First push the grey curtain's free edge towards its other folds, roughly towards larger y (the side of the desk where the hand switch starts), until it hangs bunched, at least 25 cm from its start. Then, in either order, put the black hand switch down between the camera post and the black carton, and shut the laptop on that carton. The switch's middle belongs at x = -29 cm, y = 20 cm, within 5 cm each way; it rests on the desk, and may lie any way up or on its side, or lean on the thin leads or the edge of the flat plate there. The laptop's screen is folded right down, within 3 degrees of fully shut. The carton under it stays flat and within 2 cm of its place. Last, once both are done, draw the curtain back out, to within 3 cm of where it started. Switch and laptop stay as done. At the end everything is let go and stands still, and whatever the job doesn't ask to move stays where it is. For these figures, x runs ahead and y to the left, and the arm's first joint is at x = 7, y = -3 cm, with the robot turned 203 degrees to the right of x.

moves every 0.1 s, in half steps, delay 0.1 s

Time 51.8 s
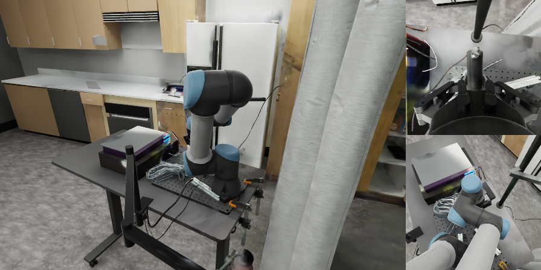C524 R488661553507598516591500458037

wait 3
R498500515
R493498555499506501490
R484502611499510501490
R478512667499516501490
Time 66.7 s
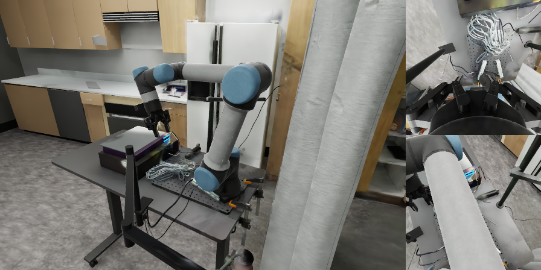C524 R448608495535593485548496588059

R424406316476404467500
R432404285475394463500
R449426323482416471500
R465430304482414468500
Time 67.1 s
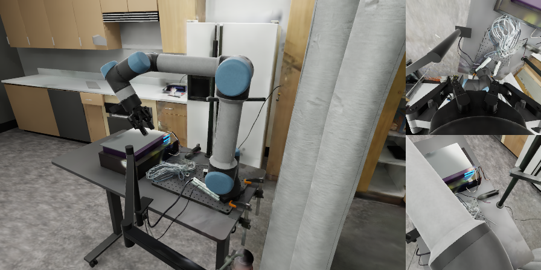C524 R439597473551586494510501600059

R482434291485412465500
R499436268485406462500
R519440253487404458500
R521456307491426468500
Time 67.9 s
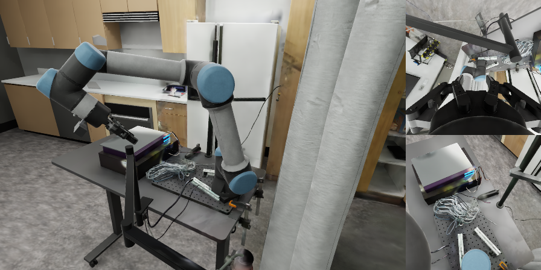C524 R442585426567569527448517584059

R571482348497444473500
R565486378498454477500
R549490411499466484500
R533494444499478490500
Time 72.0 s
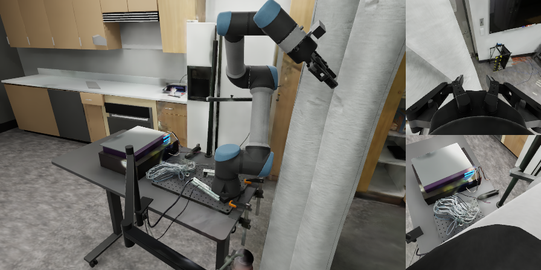C524 R604535436577562485471513405059

R555484598465472488500
R532492560481484493500
R515496532489492497500
R507500517496496498500
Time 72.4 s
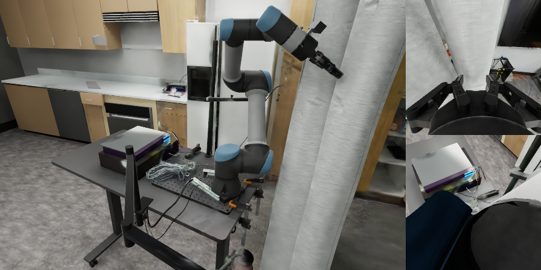C524 R611533447581556486482501402059

R502500509
R501502504
R500502503
hold
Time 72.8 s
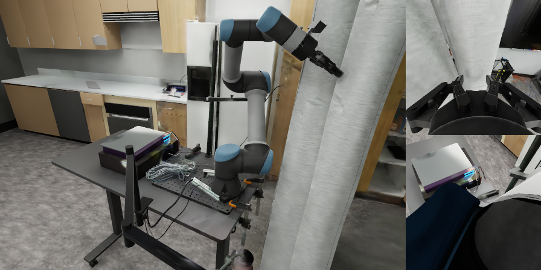C524 R611533448582556486483500401059

hold
hold
hold
hold
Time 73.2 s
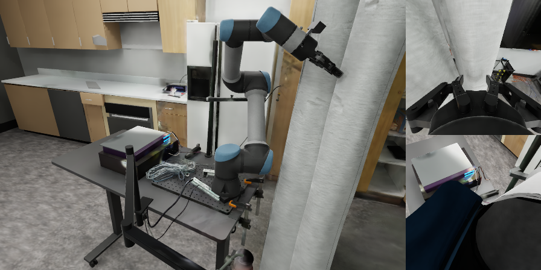C524 R611533449582556487483500401059

R512500495500500500526
R523500493500500500526
R535500491500500500526
R543500488500500500526
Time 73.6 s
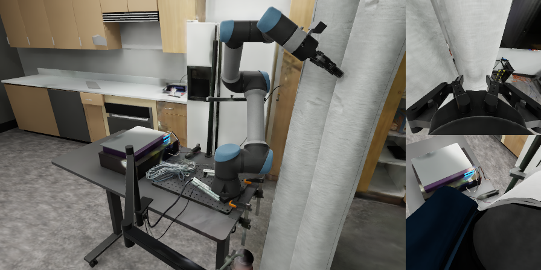C524 R612533448582556486483500401066

R547500487500500500513
R547500487
R534500478
R519502470
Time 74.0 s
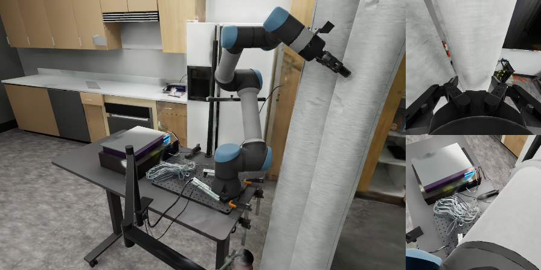C524 R617533447582556486483500401085

R505502463
R494502457
R489500454
R486500451
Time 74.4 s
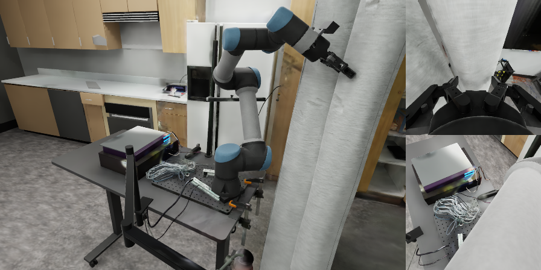C524 R618533443582556486483500401085

R485498450
R487498455
R486498454
R486498454
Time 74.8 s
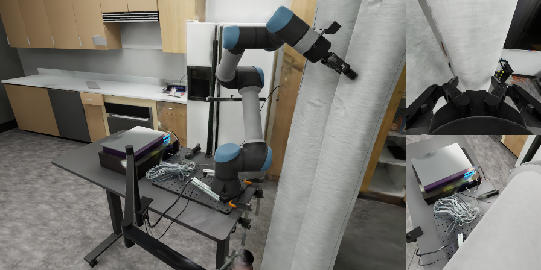C524 R617533437582556486483500401085

R484498452
R484498452
R483498451
R485498450
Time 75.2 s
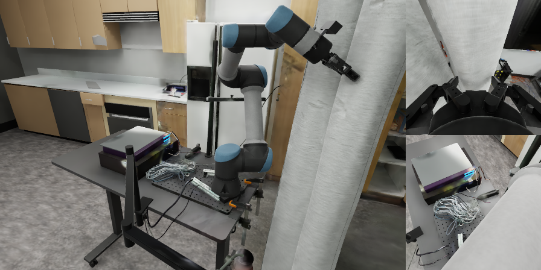C524 R615533432582556486483500401085

R485498450
R486498454
R486498454
R486498454
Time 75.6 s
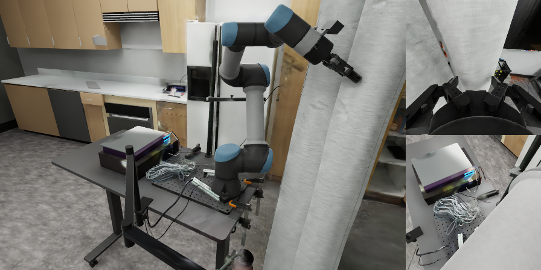C524 R613534427582556486483501401085

R484498452
R483498451
R483498451
R483498451
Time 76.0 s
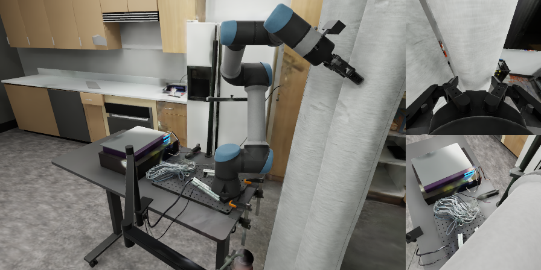C524 R611534421582556486483501401085

R483498451
R486498454
R486498454
R486498454
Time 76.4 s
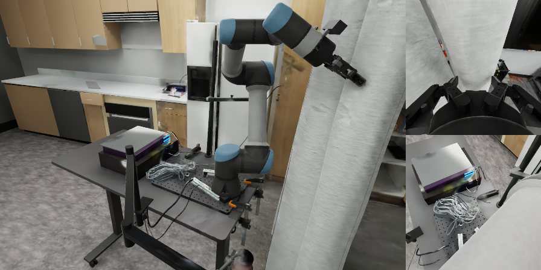C524 R609534416582556486483501401085

R484498452
R483498451
R483498451
R483498451
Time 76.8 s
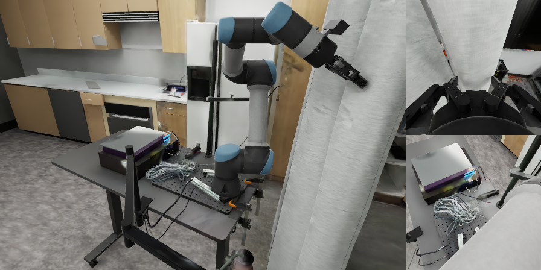C524 R608534411582556486483501401085

R485498450
R486498454
R486498454
R486498454
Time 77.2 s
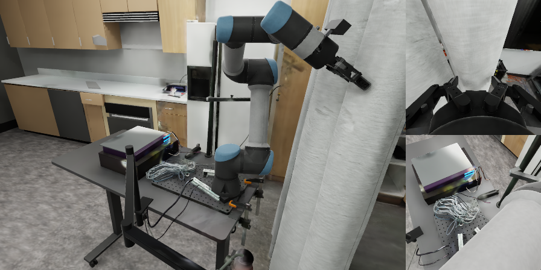C524 R606534406582556486483501401085

R484498452
R483498451
R483498451
R483496451
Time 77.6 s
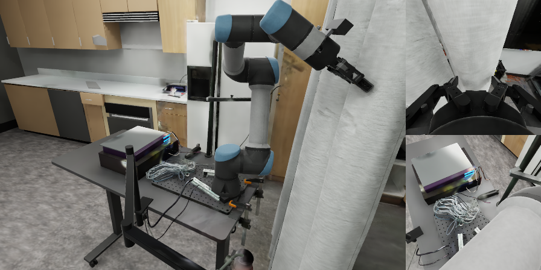C524 R604534401582556486483501401085

R483496451
R484496455
R486498457
R487498461
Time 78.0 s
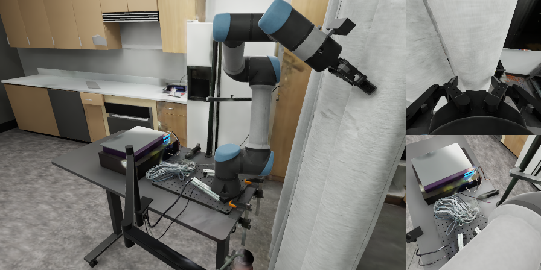C524 R602534395582556486483501401085

R488498462
R489498467
R491498468
R490498471
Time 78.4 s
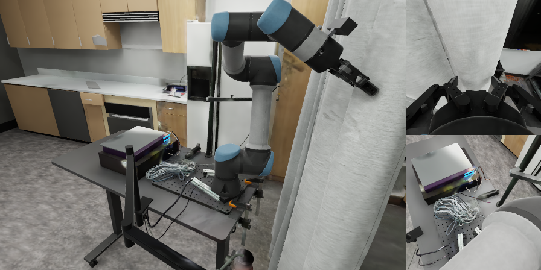C524 R601534391582556486483501401085

R492498473
R492498475
R493498477
R493498480
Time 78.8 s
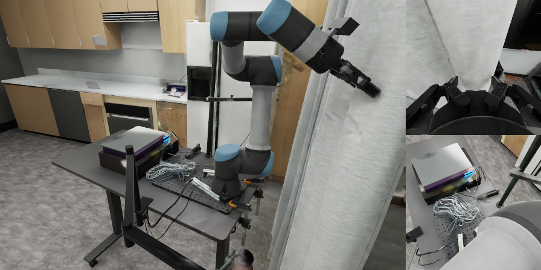C524 R599534388582556486483501401085

R494498481
R495498483
R495498486
R495498486
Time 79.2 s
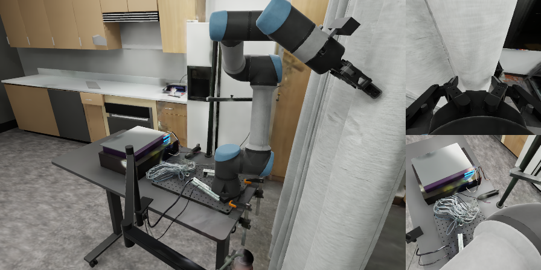C524 R599534386582556486483501401085

R497498487
R497498487
R497498487
R497498487
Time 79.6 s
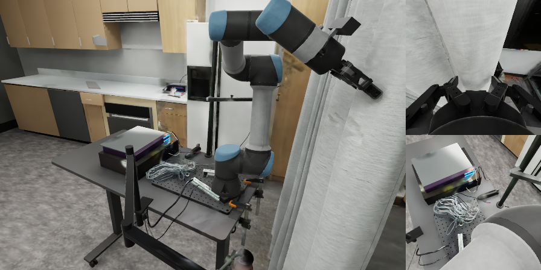C524 R598534385582556486483501401085

R497498487
R498498489
R496498490
R496498490
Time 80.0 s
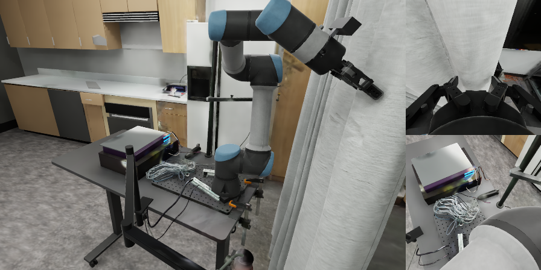C524 R598534384582556486483501401085

R496498490
R498498489
R496498490
R498498491
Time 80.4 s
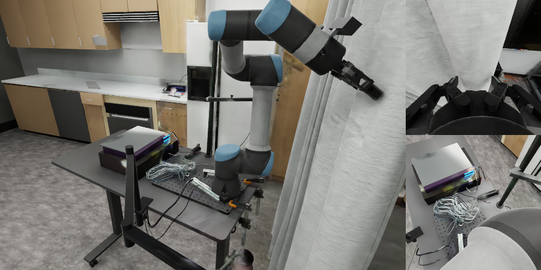C524 R598534383582556486483501401085

R499498493
R499498496
R499498496
R499498496
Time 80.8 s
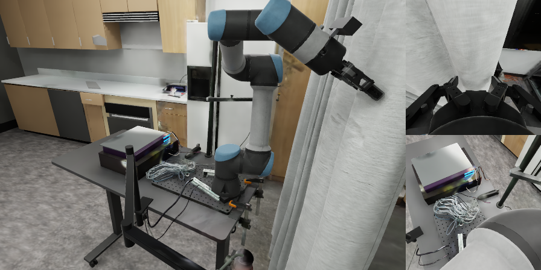C524 R598534383582556486483501401085

hold
hold
hold
hold
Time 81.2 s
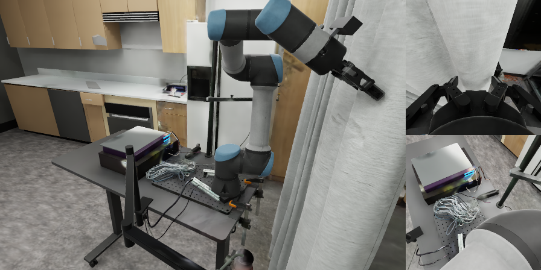C524 R597533382582556486483500401085

hold
R491500502
R466502504
R434502508
R410502516
R400500522
R412498525
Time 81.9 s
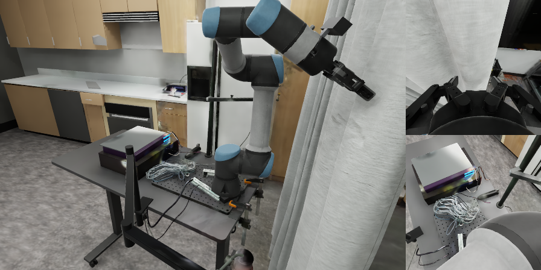C524 R589534382582556486483501401085

R439496522
R464496516
R481498512
R491498508
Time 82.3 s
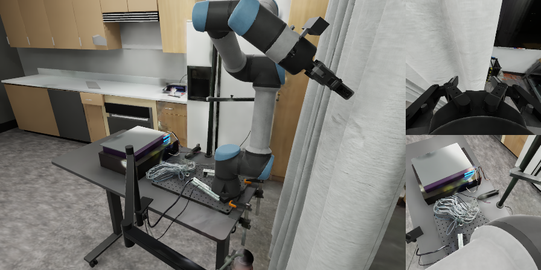C524 R582533384582556486483501401085

R497500505
R500500506
hold
hold
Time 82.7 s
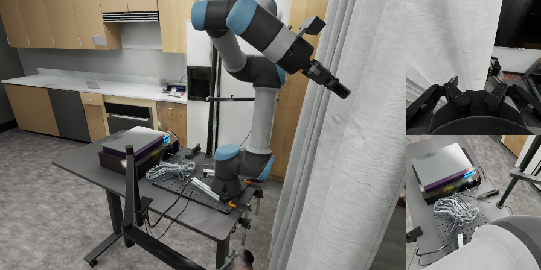C524 R581533385582556486483500401085

hold
hold
hold
hold
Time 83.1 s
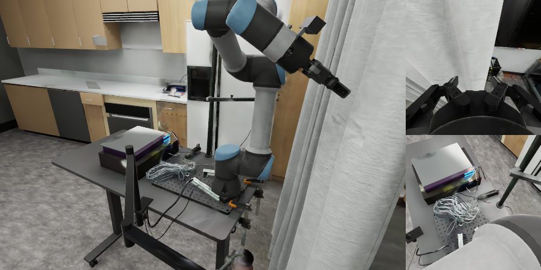C524 R581533385582556486483500401085

hold
hold
hold
hold
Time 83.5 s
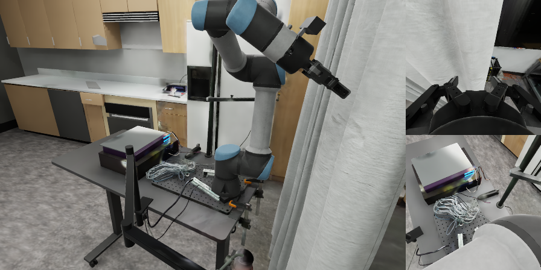C524 R582533385582556486483500401085

hold
hold
hold
hold
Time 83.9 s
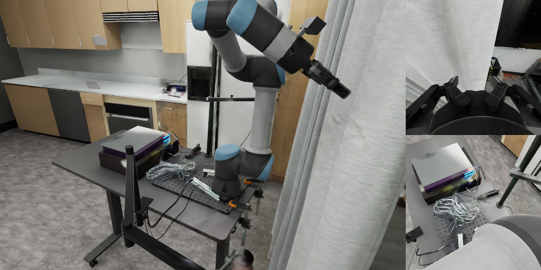C524 R582533385582556486483500401085

hold
hold
hold
hold
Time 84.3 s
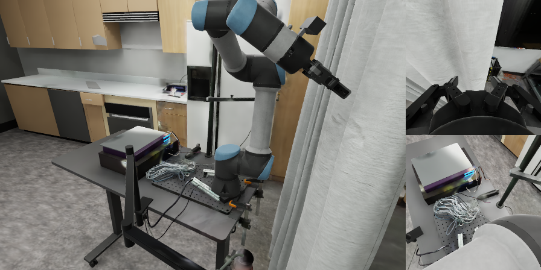C524 R582533385582556486483500401085

done
